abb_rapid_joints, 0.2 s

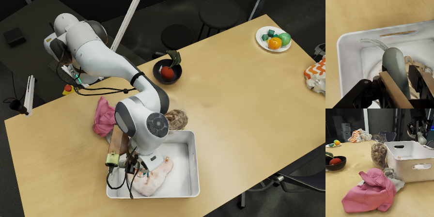R joints -12 37 1 -58 -21 88 -46, 671 -229 236, -21 -31 -93, -60 79 -13, 37. Camera 900 -280 1104, -30 33 -90, 74 68 0
MoveAbsJ [-11.5,36.6,0.8,-58.0,-21.2,88.3,-46.4], vmax, fine, tool0;
g_MoveTo 37.3;

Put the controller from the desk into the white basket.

MoveAbsJ [-12.0,37.6,0.7,-62.0,-21.1,93.2,-45.0], vmax, fine, tool0;
g_MoveTo 0.0;
